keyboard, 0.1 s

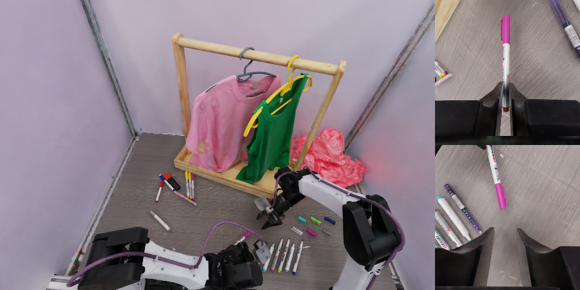R 173 785 344, -70 65 -30, -43 -4 90, 31. L 64 800 256, 36 60 72, 50 53 -69, 9. Camera 864, 1 73 69, 100 -1 0

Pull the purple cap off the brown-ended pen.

L> x9
